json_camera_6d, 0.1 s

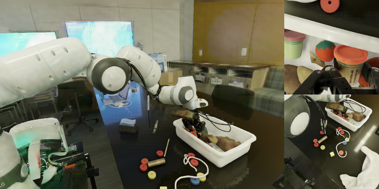R 306 232 807, 23 95 21, -57 -4 82, 43. Camera 555, -7 -95 -30
{"arm": {"position": [0.306, 0.232, 0.807], "rotation": [-0.786, 0.310, -0.535, -0.574, -0.043, 0.818], "gripper": 0.043}}

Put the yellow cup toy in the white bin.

{"arm": {"position": [0.311, 0.240, 0.816], "rotation": [-0.764, 0.322, -0.559, -0.604, -0.053, 0.795], "gripper": 0.003}}
